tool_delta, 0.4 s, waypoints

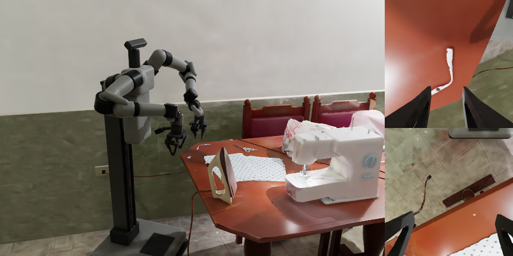R -77 696 1596, -2 100 1, 34 0 94, 89. L 39 751 1903, 0 100 -1, -96 0 28, 35. Camera 818, 0 34 94, 100 0 0

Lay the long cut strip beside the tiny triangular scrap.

L513506526499499497501
